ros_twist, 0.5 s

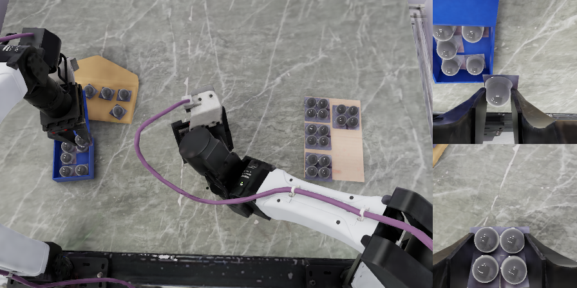R 293 29 112, 81 33 -49, 38 -92 1, 50. L 275 278 100, 3 -9 -100, 23 -97 10, 23. Camera 15 -10 833, 33 0 -94, 3 -100 1

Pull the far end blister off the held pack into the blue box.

right_twist: {linear: {x: 0.013, y: -0.146, z: 0.012}, angular: {x: 0.01, y: 0.00, z: -0.21}}
right_gripper: {position: 0.045}
left_twist: {linear: {x: -0.027, y: 0.032, z: -0.053}, angular: {x: -0.02, y: 0.01, z: -0.01}}
left_gripper: {position: 0.016}
